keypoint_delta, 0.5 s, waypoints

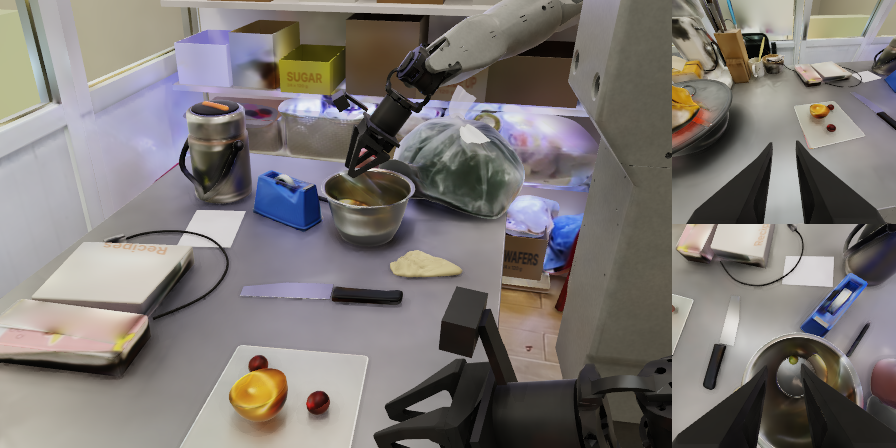R 28 426 997, -58 81 -10, -6 8 100, 39. L 45 364 330, -84 41 36, 40 0 92, 27. Camera 580, 0 48 88, 100 1 0

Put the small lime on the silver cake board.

R498570519501503505501501496 L500500500502500504498499495
